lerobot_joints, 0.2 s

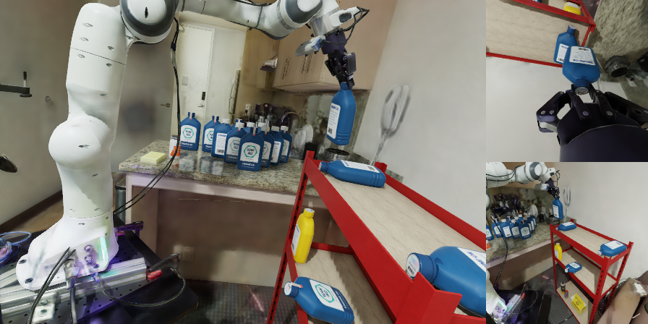R joints -28 8 0 -78 -8 123 12, 641 -362 424, 47 -38 -80, 63 78 0, 36. Camera -196 -661 342, 75 61 -27, 66 -74 15
{"j1.pos": -27.5, "j2.pos": 8.1, "j3.pos": -0.3, "j4.pos": -78.1, "j5.pos": -7.6, "j6.pos": 122.8, "j7.pos": 11.8, "grip.pos": 42}

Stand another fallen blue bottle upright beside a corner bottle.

{"j1.pos": -26.4, "j2.pos": 2.7, "j3.pos": 1.0, "j4.pos": -84.2, "j5.pos": -7.0, "j6.pos": 119.6, "j7.pos": 10.6, "grip.pos": 0}
